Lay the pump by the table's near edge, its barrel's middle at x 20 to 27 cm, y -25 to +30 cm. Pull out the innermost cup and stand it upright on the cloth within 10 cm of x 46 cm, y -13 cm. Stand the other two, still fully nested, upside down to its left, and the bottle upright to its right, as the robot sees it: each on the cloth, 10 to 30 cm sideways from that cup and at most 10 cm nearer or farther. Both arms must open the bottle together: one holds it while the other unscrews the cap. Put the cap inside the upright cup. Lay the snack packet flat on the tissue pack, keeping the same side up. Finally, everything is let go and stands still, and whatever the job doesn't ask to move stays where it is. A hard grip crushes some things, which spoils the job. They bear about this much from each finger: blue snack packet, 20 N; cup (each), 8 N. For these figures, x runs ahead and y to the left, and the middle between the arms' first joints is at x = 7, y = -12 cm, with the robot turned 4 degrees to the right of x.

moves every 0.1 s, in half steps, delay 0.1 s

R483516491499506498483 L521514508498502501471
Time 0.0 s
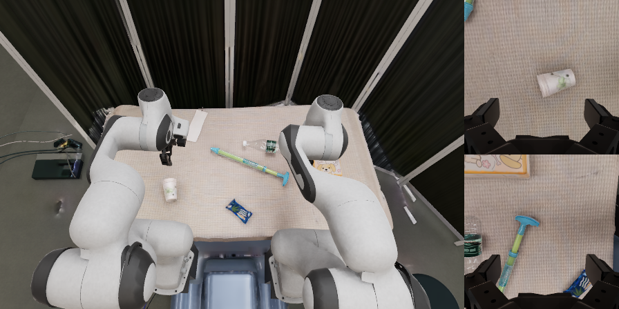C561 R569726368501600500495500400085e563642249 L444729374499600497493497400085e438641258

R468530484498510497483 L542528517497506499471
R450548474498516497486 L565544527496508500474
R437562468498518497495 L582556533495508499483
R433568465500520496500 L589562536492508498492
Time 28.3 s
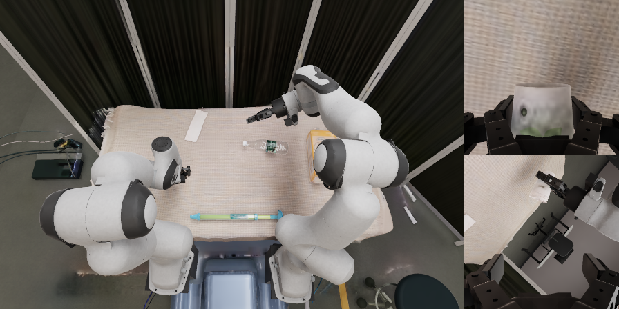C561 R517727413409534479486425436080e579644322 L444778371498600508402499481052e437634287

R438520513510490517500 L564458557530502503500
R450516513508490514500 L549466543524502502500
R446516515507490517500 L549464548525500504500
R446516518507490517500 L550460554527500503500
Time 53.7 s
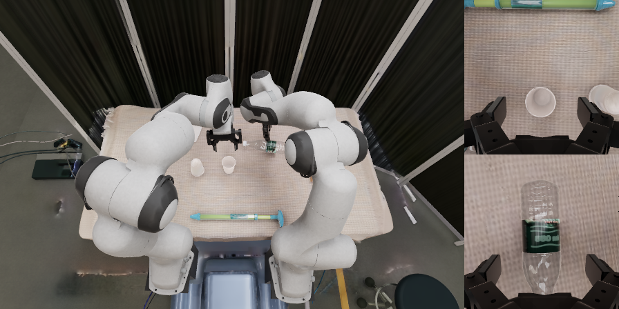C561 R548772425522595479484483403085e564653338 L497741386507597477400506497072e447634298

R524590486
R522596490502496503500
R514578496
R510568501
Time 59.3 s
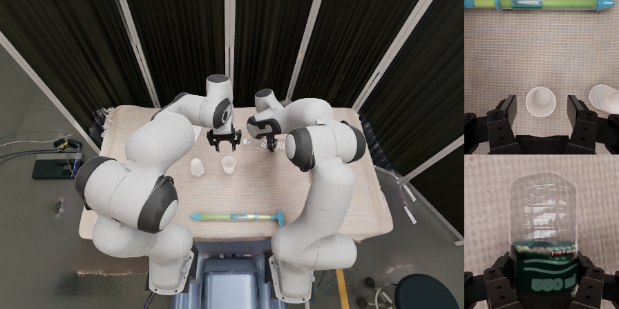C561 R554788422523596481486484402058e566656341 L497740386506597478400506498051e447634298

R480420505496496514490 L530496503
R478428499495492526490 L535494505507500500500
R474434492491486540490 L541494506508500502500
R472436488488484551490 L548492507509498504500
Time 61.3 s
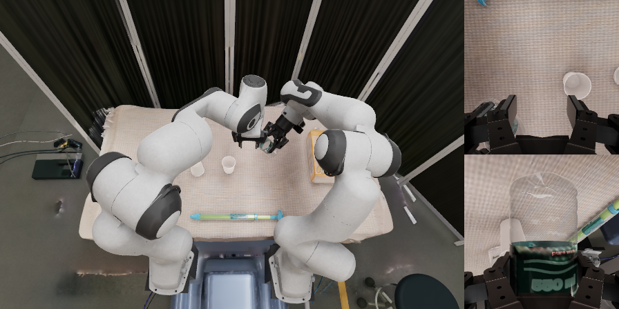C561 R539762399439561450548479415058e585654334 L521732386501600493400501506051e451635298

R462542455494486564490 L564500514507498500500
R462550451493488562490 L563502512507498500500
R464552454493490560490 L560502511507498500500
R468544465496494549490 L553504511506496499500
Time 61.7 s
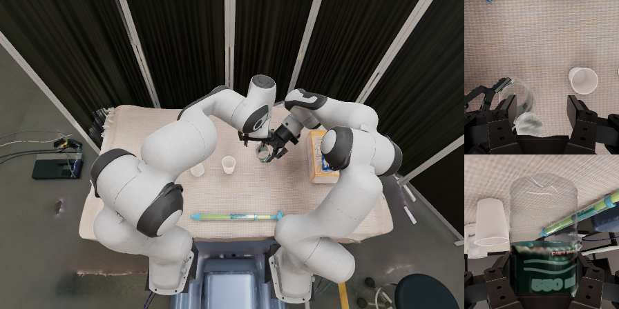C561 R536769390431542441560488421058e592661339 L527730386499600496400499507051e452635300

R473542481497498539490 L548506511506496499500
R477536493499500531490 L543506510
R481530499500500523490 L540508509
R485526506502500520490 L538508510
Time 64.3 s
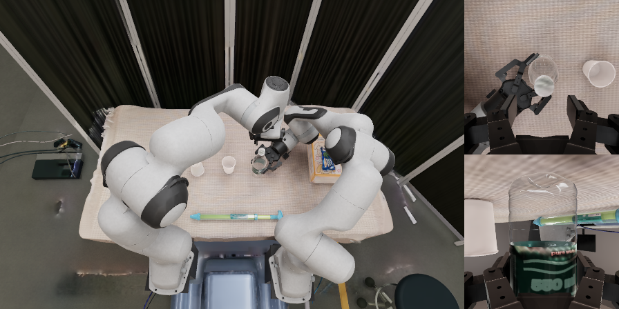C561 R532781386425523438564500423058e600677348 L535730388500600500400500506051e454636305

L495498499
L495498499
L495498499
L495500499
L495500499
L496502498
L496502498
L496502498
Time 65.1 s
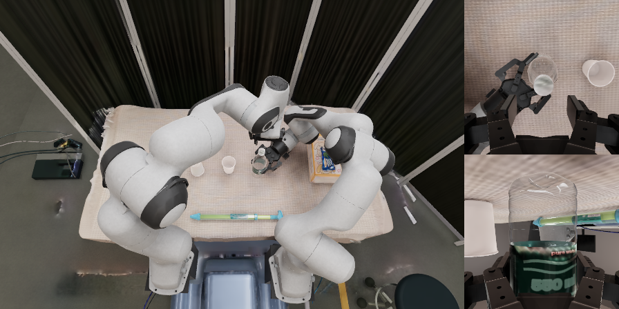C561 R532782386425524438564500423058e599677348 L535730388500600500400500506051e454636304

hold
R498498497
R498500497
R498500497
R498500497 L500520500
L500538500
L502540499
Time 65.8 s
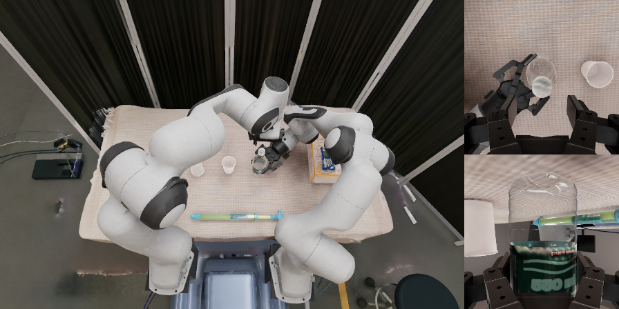C561 R532781385425524438564500423058e599677348 L534731387499600500400499506051e454636304

L505544504
L509544507
L512544509
L514542508
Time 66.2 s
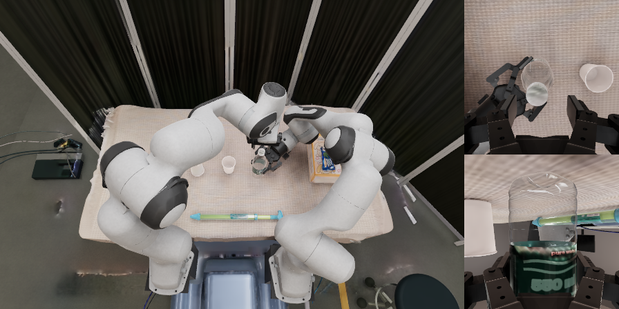C561 R532781385426524438564500423058e599676348 L533737386499600500400499506051e454636305

L517536509
L517532509
L517530509
L517530509
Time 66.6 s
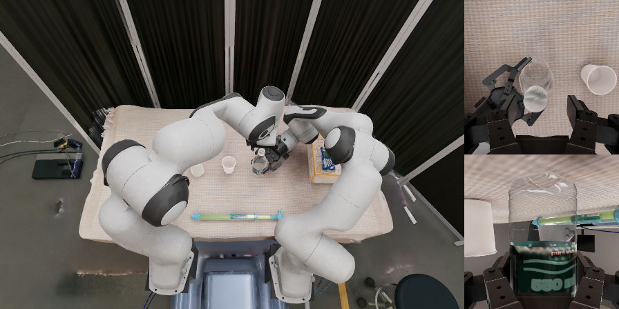C561 R532781385426524438564500423058e599676348 L533740386499600500400499507051e455636306

L517530509
L518524508
L518518508
L518514508
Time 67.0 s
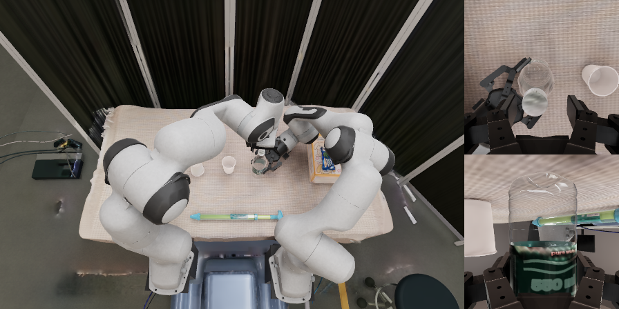C561 R532781385426524438564500423058e599676348 L532743386499600499400499507051e455636307

L518512508
L517512506
L516510504
L513508502
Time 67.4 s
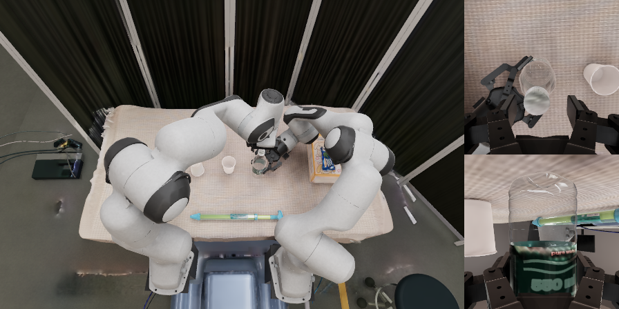C561 R532781385426524438564500423058e599676348 L533744387499600500400499506051e455637308

L510504501
L507498500
L505496501
L504494502
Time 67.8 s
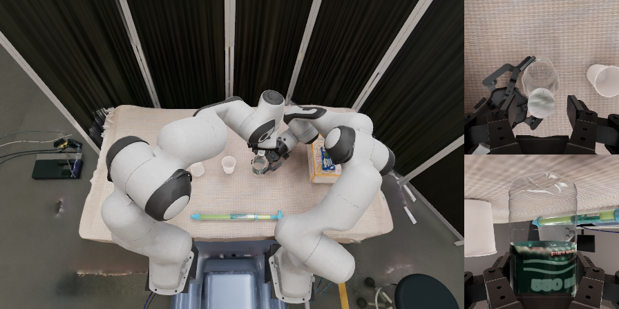C561 R532781385426524438564500423058e599676348 L534745387500600500400500506051e455637309

L501496502
hold
hold
hold
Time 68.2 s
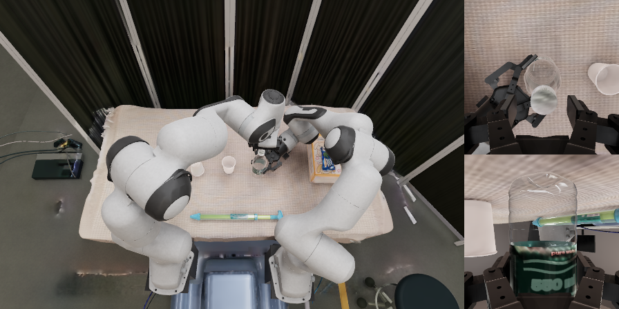C561 R532781385426524438564500423058e599676348 L535744388500600500400500506051e456637309

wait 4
L497498499498500501460
L497498499498500501460
L499498498500500500460
L500500500500500500460
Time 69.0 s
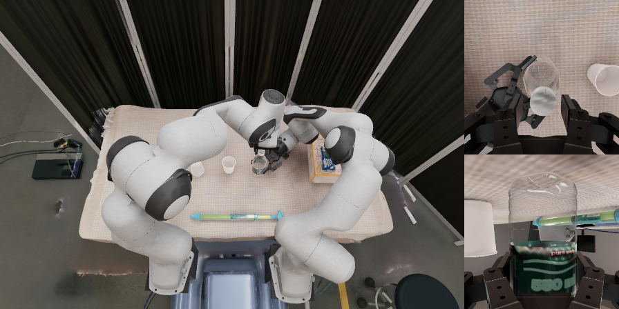C561 R532781385426524438564500423058e599676348 L535744387500600500400500506031e456637309

L500500500500500500469
L502500499500500500473
L502500499500500500473
L502500499500500500473
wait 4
L502500499500470500490
L502500499500440500490
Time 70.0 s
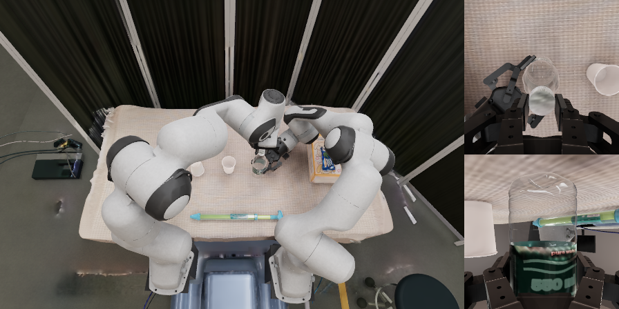C561 R532782385425524438564499423058e599676348 L535744387499600500400499503026e456637309

L502500499500402500490
L502500499500376500490
L502500499500360500490
L502500499500352500490
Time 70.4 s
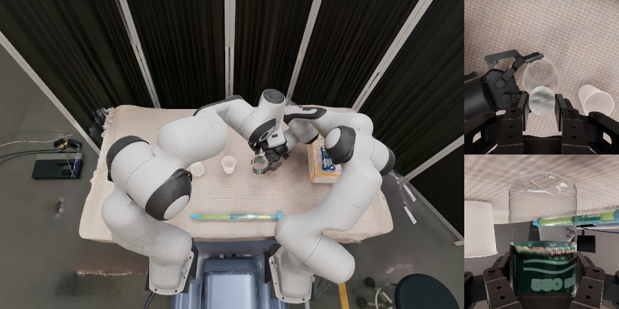C561 R532782385425524438564500423058e599676348 L534744387499600500414499448026e456637309

L502500499500354500490
L502500499500392500490
L502500499500390500490
L502502499502378499490
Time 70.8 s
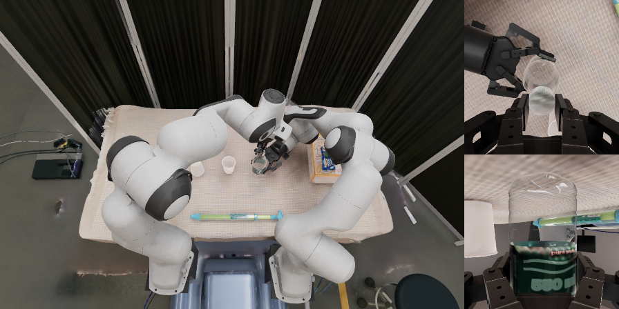C561 R532782385425524438564500423058e599676348 L534744387499600499464499407026e456637309

L502504499502360499490
L501506497501356497490
L498508497499356498490
R499496498 L498498497499398498490
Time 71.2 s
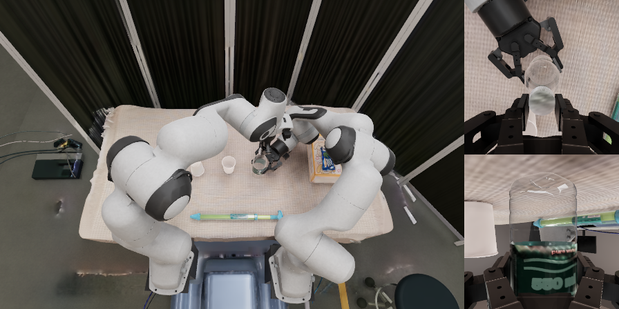C561 R532782385425524438564500423058e599676348 L535743388499600500534500406026e456637309

L496486498499442498490
L498468497499474498490
L496448498499488498490
L496452498501494497490
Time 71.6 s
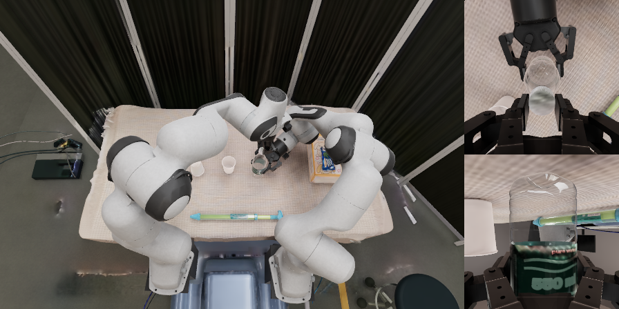C561 R532781385425523438564500423058e599676348 L535741387498600499555500416026e456637309

R503502501 L497462499501496497490
R503504501 L495476496
R503504501 L493488492
R503504501 L493494492
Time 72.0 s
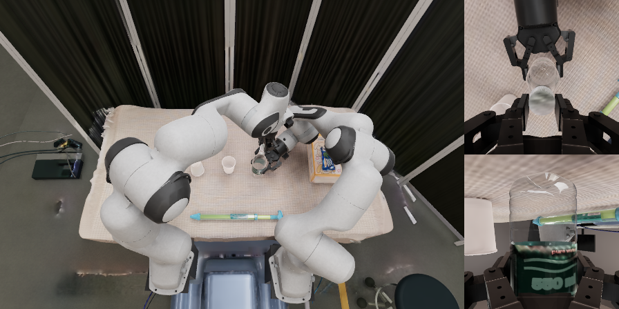C561 R531781385425523438564500423058e599676348 L535737388499600500556501417026e455637308

R503504501 L491494493
R503504501 L491494493
R503504501 L492494495
R503504501 L492496495
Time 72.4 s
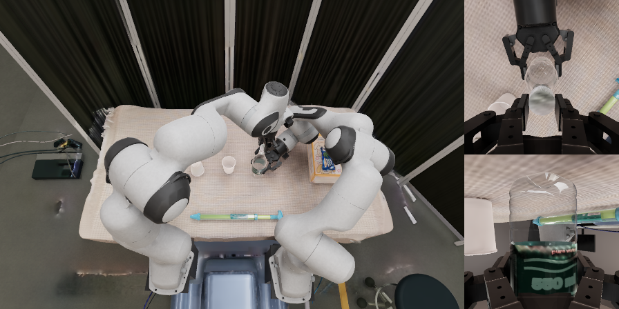C561 R532781385425523438564500423058e599676348 L535736388500600499557499418026e455637307

L494500497
L494502497
L495504499
L498502501
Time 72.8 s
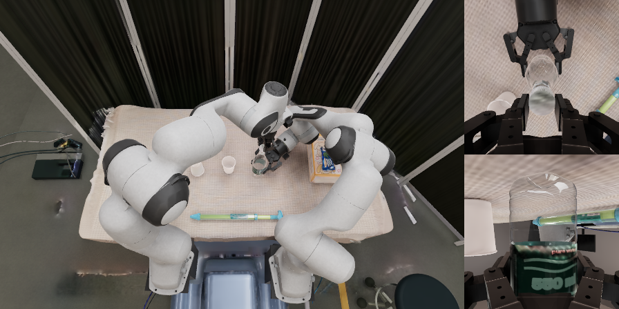C561 R532781385425524438564500423058e599676348 L534736387499600499557500418026e455636306

hold
L502500503
L502500503
L502500503
L502500503
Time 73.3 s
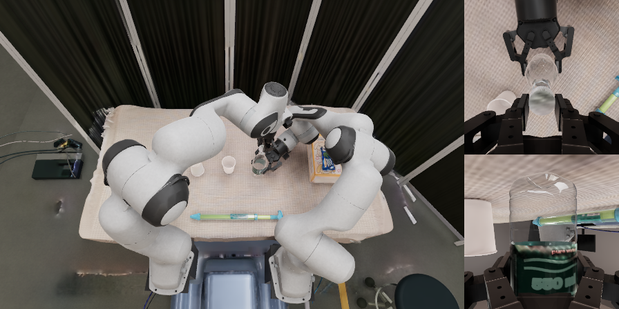C561 R532781385425524438564500423058e599676348 L534736387499600499557500418026e455636306

L502500503
L502500503
L502500503
hold
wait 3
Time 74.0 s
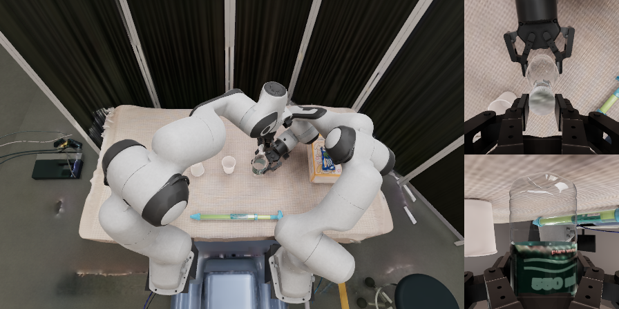C561 R532781385425524438564500423058e599676348 L534736387500600499556500417026e454636306

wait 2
R500500500502500499527 L477502504
R501500502502500499527 L453502507
R500500500500500500527 L424502510
R502498499500500500521 L405500512
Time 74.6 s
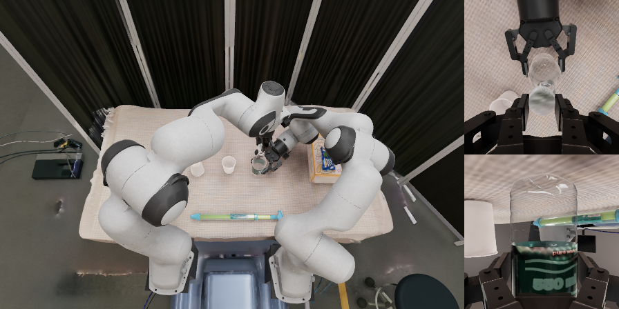C561 R532782385425524438564500423073e599676348 L530736388500600498556499417026e453636305

R502498499500500500512 L405498507
R506496503 L404506506
R512494509 L406516502
R516494511 L414522500
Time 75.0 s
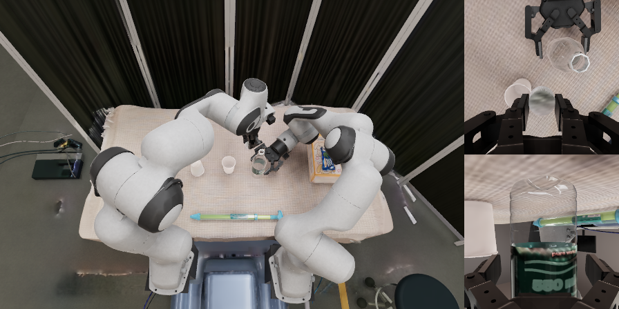C561 R532782386425524438564499423085e599676348 L516737391500600499557499418026e451635301

R523492519 L426544500
R529488522 L436560498
R531486521 L450566497
R534486522 L460578496
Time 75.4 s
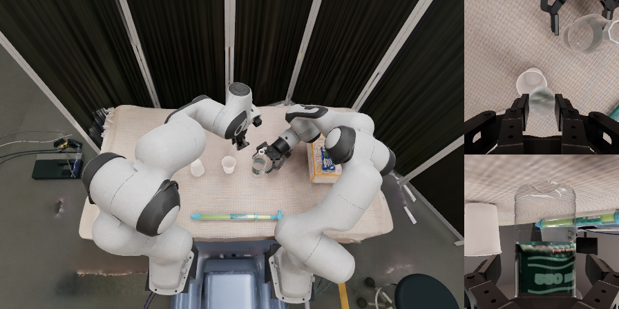C561 R535781389425526439563500422085e599676348 L506745392500600499557499418026e449635299

R535486521 L469586499
R535490521 L478586502
R535490521 L481594504
R535492521 L482596506
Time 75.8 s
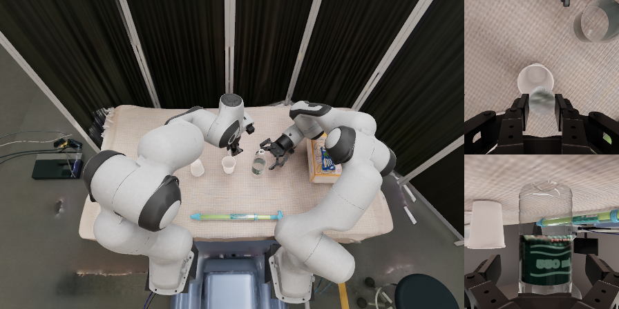C561 R539779392425526440562501422085e600677348 L502756391501600500557499418026e450635302

R533496520495496503500 L483592507
R525500515495496503500 L488568507
R523502515495498503500 L493558509
R520502511493498504500 L496550509
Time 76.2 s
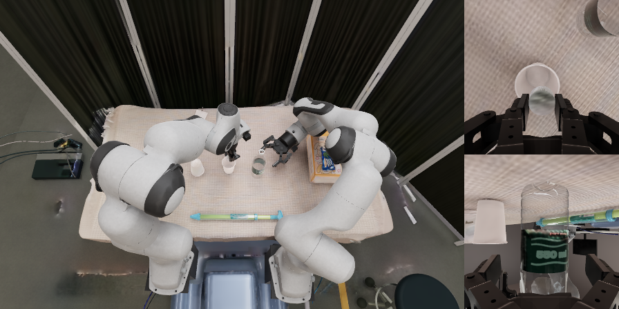C561 R542778394425527440563502422085e600677348 L500767391501600499557498418026e451636309

R520500511492496502500 L498546508
R519500509492496502500 L499544505
R517500509494496501500 L499540505
R516502507494498501500 L499536505
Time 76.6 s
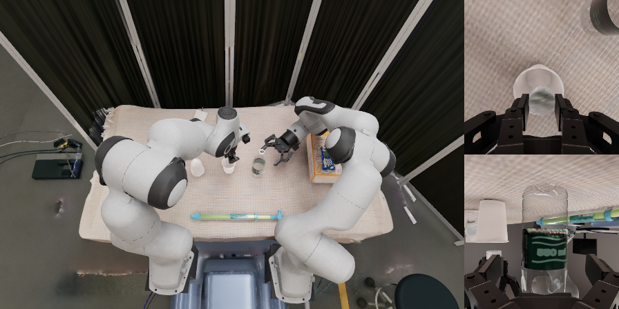C561 R544777396425526440563501422085e601678349 L500772391501600499556498417026e451637313

R516502507494498501500 L499532505
R515502505495498503500 L499530505
R516502504493496504500 L500530504
R514502504493496504500 L500528504
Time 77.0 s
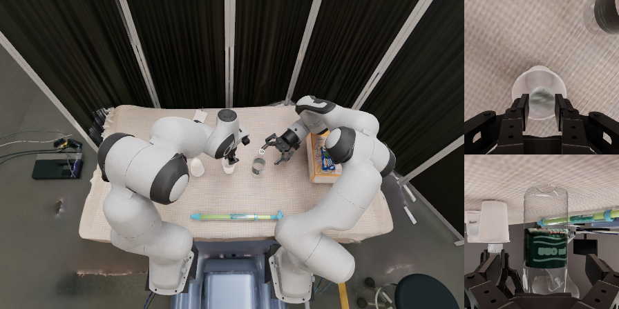C561 R545777397425527440563501422085e601679349 L499775392501600499556498417026e452638316

R514502504492496502500 L500522504
R513504502494498501500 L499518503
R510504501494498501500 L499514503
R510502501494498501500 L500510504
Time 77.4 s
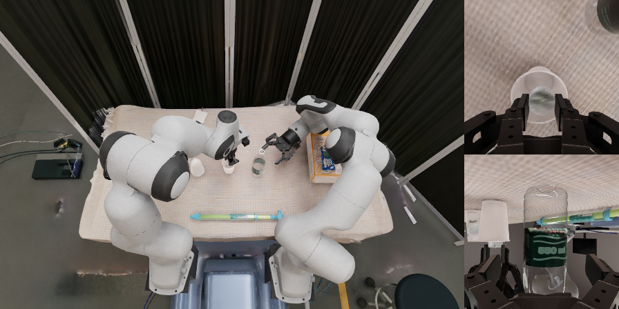C561 R545777397425526440563501422085e601680349 L499777392501600499556498417026e452639317

R509502499494498501500 L500510504
R507502500 L500510504
R505502501 L502510503
L504508502
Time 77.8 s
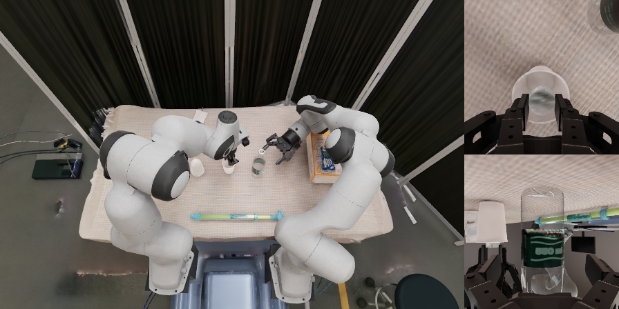C561 R546778397425525438563499423085e602681349 L499778392500600499556500417026e452639317

L504504502
R498496501 L504500502
R498496501 L505498504
R497496499 L504496502
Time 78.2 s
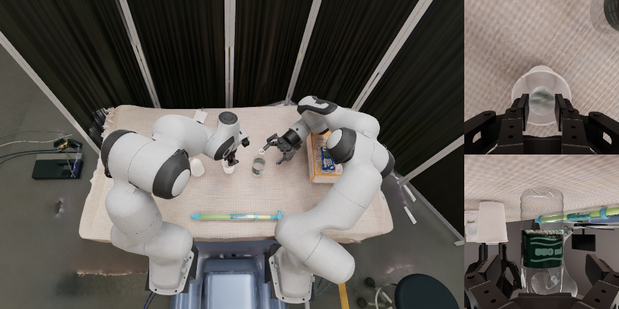C561 R547778397425524439563500423085e602682350 L499778392500600499557500418026e452639318

hold
hold
hold
hold
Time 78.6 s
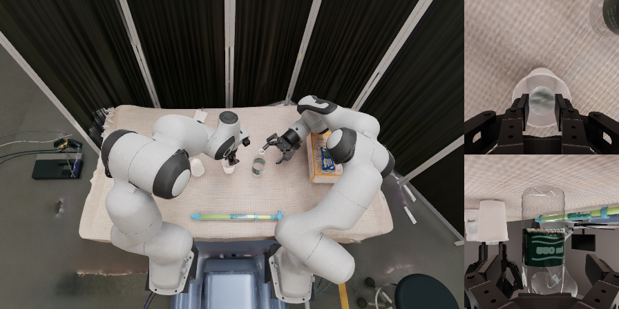C561 R546778397425524438563500423085e602682350 L500778392500600500556500417026e452639318

L499500498500500500514
L499500498500500500507
L499500498500500500507
hold
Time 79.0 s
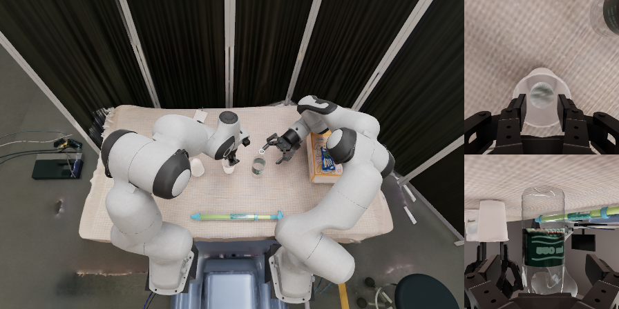C561 R546778397425524438563500423085e602682350 L500778392500600500556500417033e452639318

hold
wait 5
L499478498
L499454498
L499416498500500500540
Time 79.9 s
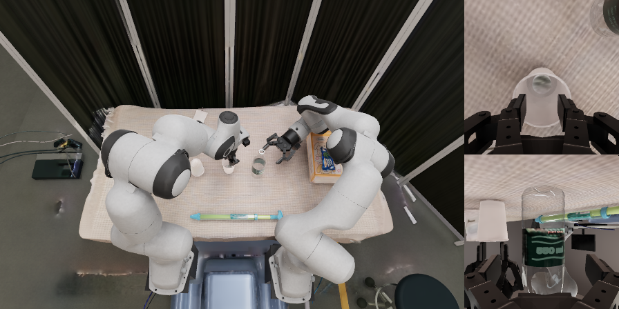C561 R546778397425524438563500423085e602682350 L499778393500600500557500418033e452638316

L501382497500500500540
L501358495501502497540
L502350492501502497540
L500390488501504497533
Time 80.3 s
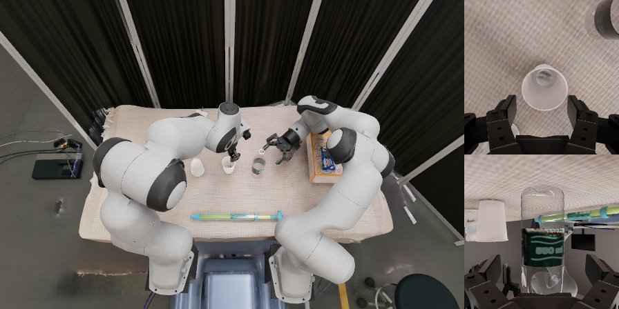C561 R546778397425524438563500423085e602682350 L499761394499600500558500419060e450636308

L499434487499504498524
L501472486496504498516
L502494487496504498508
L503500489496504498500
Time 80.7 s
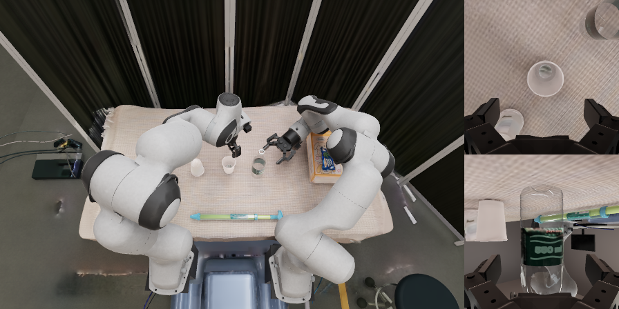C561 R546777397425524438563499423085e602682349 L499753393499600501558502419085e449635301

L504498491496504498500
L502498492
L501498495
hold
